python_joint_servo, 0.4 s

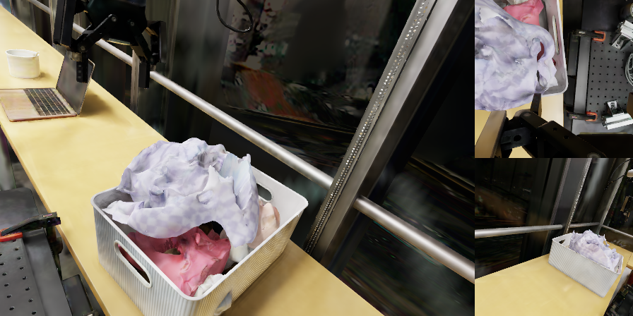R joints 3 -16 6 -128 -12 105 -85, 435 16 385, -10 -24 -97, -98 -12 13, 88. Camera 299 -412 538, 61 63 -48, 78 -59 22
arm.servo_j([0.052, -0.271, 0.103, -2.239, -0.206, 1.832, -1.488])
arm.gripper.move(0.088)

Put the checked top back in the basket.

arm.servo_j([0.055, -0.282, 0.102, -2.241, -0.174, 1.815, -1.517])
